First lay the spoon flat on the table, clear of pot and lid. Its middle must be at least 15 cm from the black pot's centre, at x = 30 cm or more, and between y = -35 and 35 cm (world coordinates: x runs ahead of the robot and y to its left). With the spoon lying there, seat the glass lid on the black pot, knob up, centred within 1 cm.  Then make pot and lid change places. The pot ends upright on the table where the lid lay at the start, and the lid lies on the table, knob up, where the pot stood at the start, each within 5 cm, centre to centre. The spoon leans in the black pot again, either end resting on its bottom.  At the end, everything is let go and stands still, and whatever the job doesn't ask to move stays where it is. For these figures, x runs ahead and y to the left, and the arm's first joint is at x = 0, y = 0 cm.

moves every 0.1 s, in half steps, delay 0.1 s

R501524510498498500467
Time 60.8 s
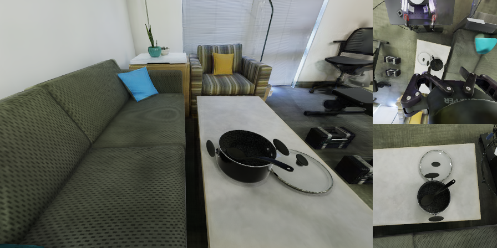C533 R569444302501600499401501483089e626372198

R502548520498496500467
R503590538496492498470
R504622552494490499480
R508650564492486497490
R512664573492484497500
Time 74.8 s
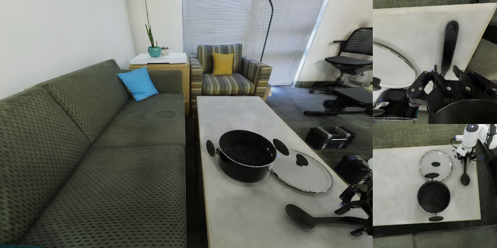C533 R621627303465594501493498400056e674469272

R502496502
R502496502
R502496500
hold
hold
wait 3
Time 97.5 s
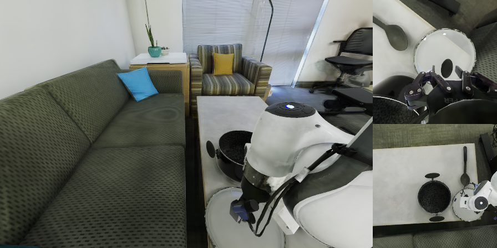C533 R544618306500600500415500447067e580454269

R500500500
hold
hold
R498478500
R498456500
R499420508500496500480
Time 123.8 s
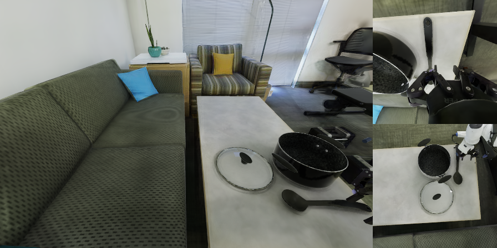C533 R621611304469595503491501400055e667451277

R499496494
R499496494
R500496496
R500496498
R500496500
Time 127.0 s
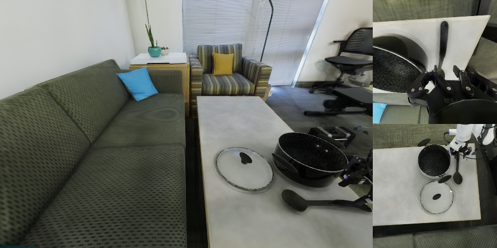C533 R625610316466594503492500400055e679454270

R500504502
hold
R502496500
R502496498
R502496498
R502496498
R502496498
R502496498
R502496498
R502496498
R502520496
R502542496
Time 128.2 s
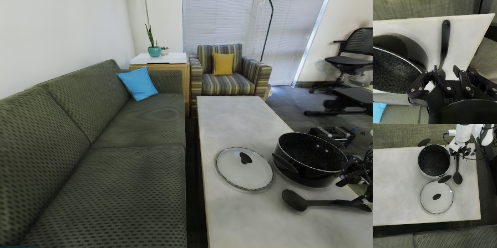C533 R624611317465594503492500400055e678457270

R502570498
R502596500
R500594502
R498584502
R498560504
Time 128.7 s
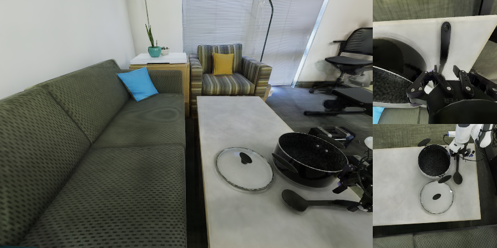C533 R625620316466594502492499400055e678463270

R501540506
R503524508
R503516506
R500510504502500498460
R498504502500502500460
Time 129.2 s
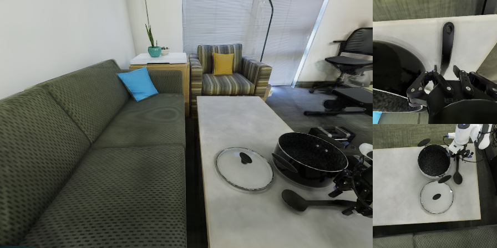C533 R625625316466594502492499400053e677469269

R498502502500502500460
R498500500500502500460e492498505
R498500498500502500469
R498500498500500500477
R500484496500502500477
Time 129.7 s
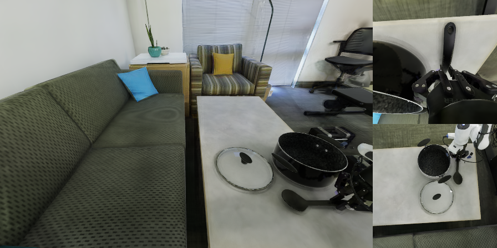C533 R625626317466594502492499400023e676469270

R500472496500502500477
R500460496
R500448496
R500448496
R498454496
R497462494
R495468492
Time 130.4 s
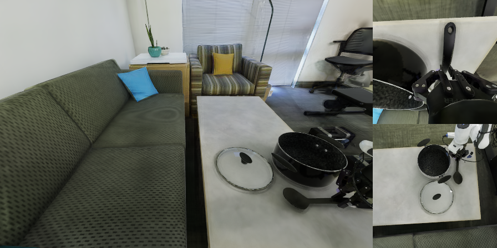C533 R625623318466594502493500400023e677467270

R495472490
R495474490
R497478490
R499482492
R501490494
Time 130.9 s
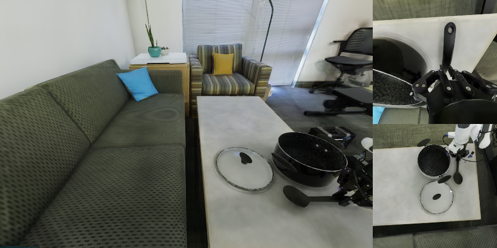C533 R624620317466594503492500400023e677464270

R504498496
R504502498
R502506500
R500506502
R498504502
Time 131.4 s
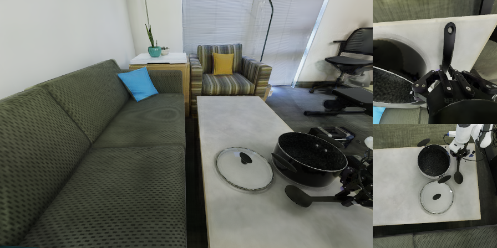C533 R625619316466594502491499400023e677461271

R498504504
R498504502
R498504502
R498504502
R498504502
R498480502
R498454502
R498410502500500498490
R500370498500502496490
R511342509497502492490
R524328518495502490490
R546344546493504487490
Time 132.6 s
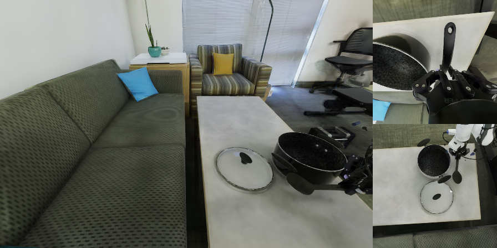C533 R624605320466594506489502401023e677450271

R564368567491504485490
R578390584490506483490
R581406595491506485490
R579418604493506485490
R578426608493506487490
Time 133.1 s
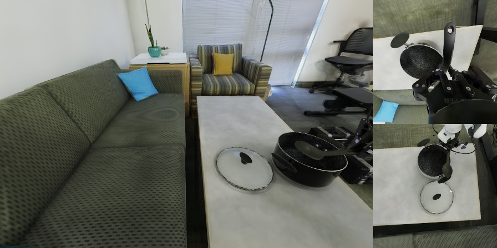C533 R635583337475597505484501401023e677432268

R566442595495504488490
R557454581495502490490
R543480560493500487490
R532502545492498483490
R515538531492498473490
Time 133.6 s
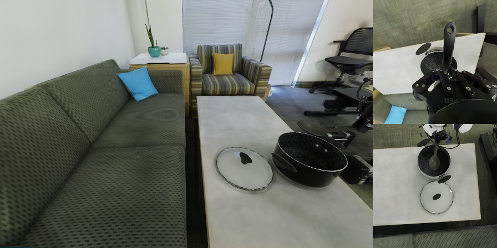C533 R646573353483598505480502402023e674429269

R506568522489498465490
R497608514488500451490
R491634515487500443490
R485644517490500449490
R484644521492500459490
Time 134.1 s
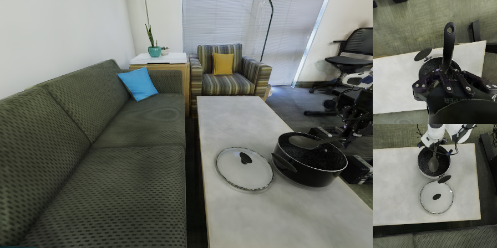C533 R644586354506600499480500402023e659435278

R492622525498500474490
R506600524499500484490
R518572521501502490490
R524550518499502492490
R523530516499502492490
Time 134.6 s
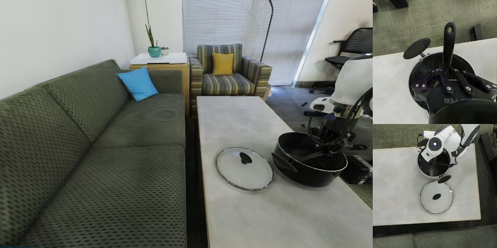C533 R638605356517598497481500402023e645451285

R521518512499500492490
R519512508499500492490
R516510505497500492490
R516510503497500492490
R516510501497500492490
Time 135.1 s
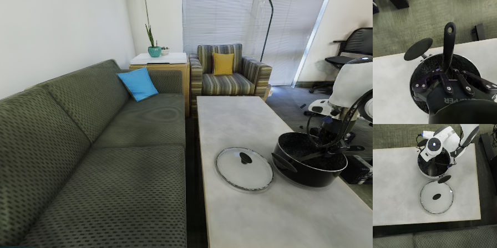C533 R639607357518598498481501402023e644455285

R512508501497500494532
R508504501500500498532
R504502502500500498532
R502500500500500500522
R502500498500500500513
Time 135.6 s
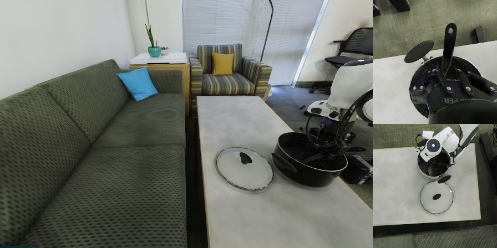C533 R640608358521598497481501402047e644456285

hold
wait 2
R500474498
R500448498
R499400492
R498356482
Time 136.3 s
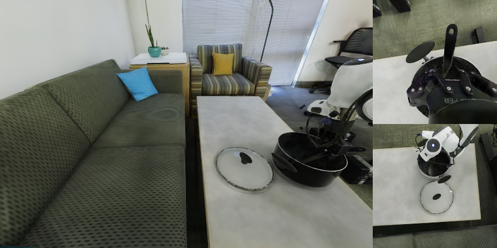C533 R641606359521598498481502402055e644454284

R496322448496500502534
R497304416496500500534
R496316386494500501530
R496332364494500501521
R495368370494500503512
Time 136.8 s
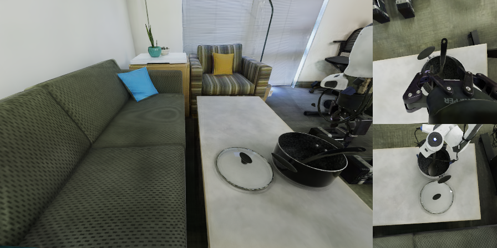C533 R640581356521598499481503402082e646431281

R494396384
R495432416
R493456442
R493474462
R490482475
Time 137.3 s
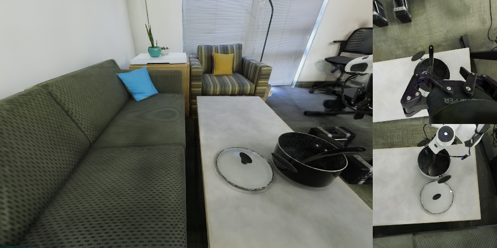C533 R641567343522597496481501402089e647414274

R490484481
R492484483
R495484484
R497486488
R499490494
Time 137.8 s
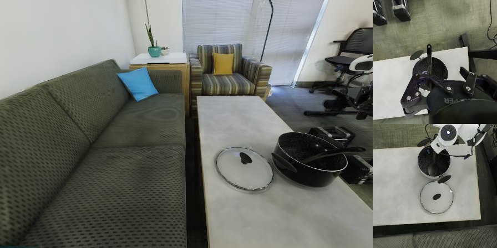C533 R640566341520598497481501402089e647412273

R500496498
hold
R498504504
R498506504
R500506504
R500506504
R500506504
R500506504
R500506504
R500506504
R500506504
R500504504
R500504504
R501504506
R500502504
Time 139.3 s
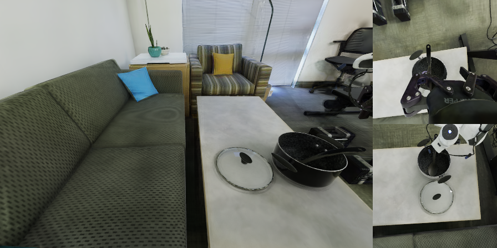C533 R639565340520598497481501402089e647410272

hold
hold
hold
hold
hold
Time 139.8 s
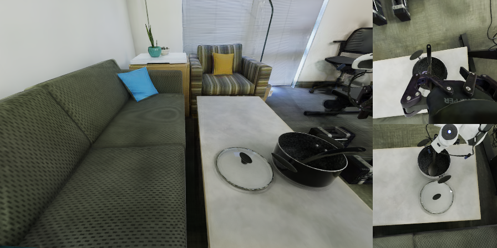C533 R639565340520598497481501402089e648411272

done
